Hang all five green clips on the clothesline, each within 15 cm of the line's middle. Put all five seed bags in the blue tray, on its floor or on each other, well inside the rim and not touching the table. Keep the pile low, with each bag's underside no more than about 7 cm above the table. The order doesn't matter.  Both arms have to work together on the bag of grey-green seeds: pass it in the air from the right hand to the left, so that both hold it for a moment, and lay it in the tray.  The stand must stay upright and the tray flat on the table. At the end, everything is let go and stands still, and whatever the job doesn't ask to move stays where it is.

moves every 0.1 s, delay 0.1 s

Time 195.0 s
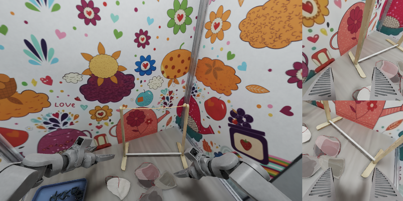C533 R539674351469583548570486570119e590600233 L429656360529570565591499460119e392582224 E500533

hold
hold
E575610
E575610
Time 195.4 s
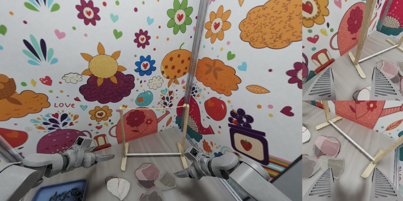C533 R543678346470583548571486569119e594604228 L433660356530570565591499459119e396586220 E502536

E529567
E502516
hold
hold
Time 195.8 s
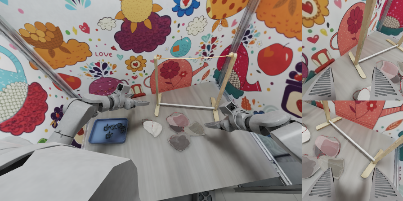C553 R565671341481583553584486553119e589597215 L459653374543570557581499441119e393578250 E515554

L500507497498501500500e498498504
L498527488492504503500e492492516
L489551476485507507500e487483532
L465565466479506512500e483473544
L433567460476504517500e483464550
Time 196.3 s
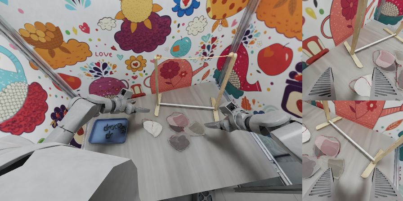C553 R565671341481583553584486553119e589597215 L457668366541581542577494436119e390574258 E515554

L401555460475501522500e485457550
L378535463477497524500e489454546
L373512472482493523500e492455537
L389496479487492520500e495462526
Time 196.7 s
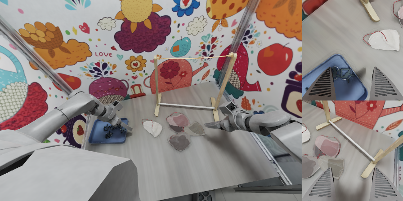C553 R565671341480583553584486553119e589597215 L412691345511599506580495440119e385558276 E515554

L427490490493495513500e498475516
L469492500498498505500e499489507
L493497501
hold
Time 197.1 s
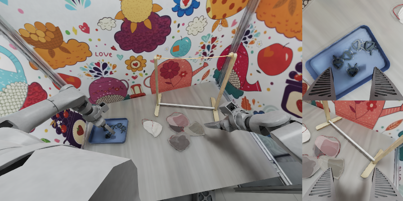C553 R565671341481583553584486553119e589597215 L394689342500600500583501444119e384550282 E515554

hold
hold
L500505501500500500463
L501511502500500500463
L502508503500500500483
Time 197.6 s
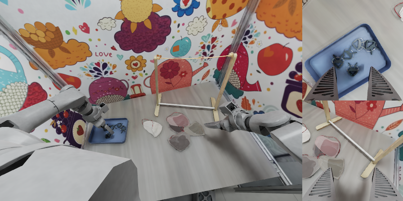C553 R565671341480583553584486553119e589597215 L393690341499600500583501444088e384551282 E515554

L503508504501500499466
L502511503501500500464
L501509501500500500482
L501508504
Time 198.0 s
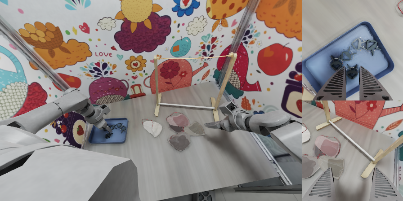C553 R565671341481583553584486553119e589597215 L394694341499600500583500444040e385554283 E515554

L501511504
L502514502
L502514503
L502513503
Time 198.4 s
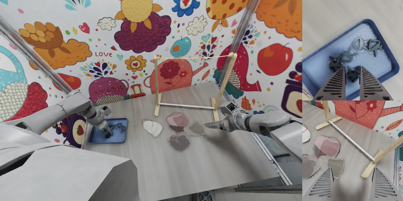C553 R565671341481583553584486553119e589597215 L393699342499600500583501444042e387557284 E515554

L503508503
L503503503
L502500502
L501500501501500500480
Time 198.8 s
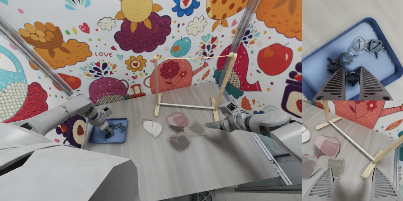C553 R565671341481583553584486553119e589597215 L394702342499600500583501444042e388559285 E515554

L501500501501500500480
L500501499500500500491
hold
hold
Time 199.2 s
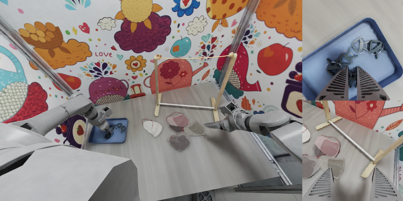C553 R565671341481583553584486553119e589597215 L394702342500600500583500444022e388559284 E515554

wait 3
L500494501500500500494
L500488501500500500494
L498488498
L497488496500500501482
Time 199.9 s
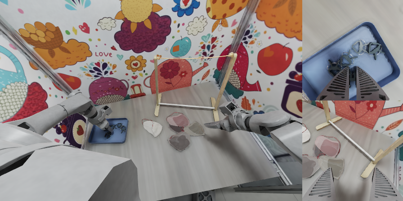C553 R565671341481583553584486553119e589597215 L395699343500600501583500444018e387557284 E515554

L497486496500500501482
L497486495499500501494
L497486495499500501494
L497485497499500501494
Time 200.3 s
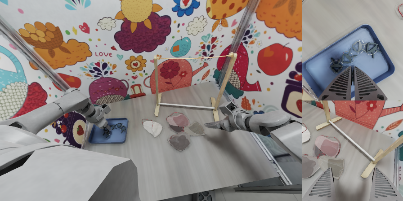C553 R565671341481583553584486553119e589597215 L395694343500600501583501445006e385553283 E515554

L497492496499520501494
L498497497499539500494
L499496499499546500494
L500494504500546500494
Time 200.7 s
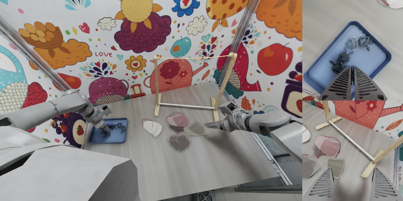C553 R565671341481583553584486553119e589597215 L394692341499600500559501419006e384546285 E515554

L503495503500546499494
L502496501500546499494e499494497
L500497499499546500494e499499496
L500504485497545500494
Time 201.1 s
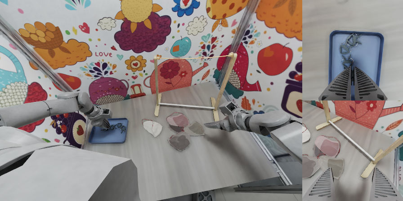C553 R565671341481583553584486553119e589597215 L394690345500600503495503400006e384541286 E515554

L501501491498545500494
L499497501500545500494
L502497504500526499494e500506499
L503497504500507499494e500506497
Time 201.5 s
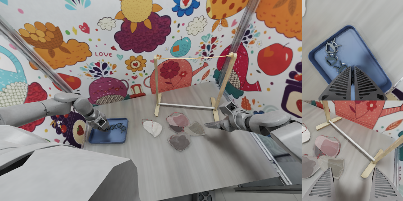C553 R565671341481583553584486553119e589597215 L394691343500600501438501421006e384541287 E515554

L499502493
L496502493
L496500497
L496500497
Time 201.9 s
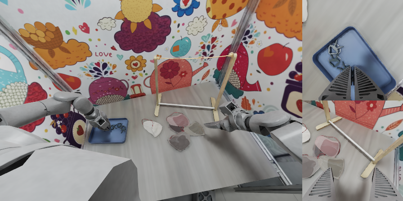C553 R565671341481583553584486553119e589597215 L395691343501600501436502423006e384542286 E515554

L498500498
hold
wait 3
L520500507502500496494e500503500
L579499526508502486494e502512500
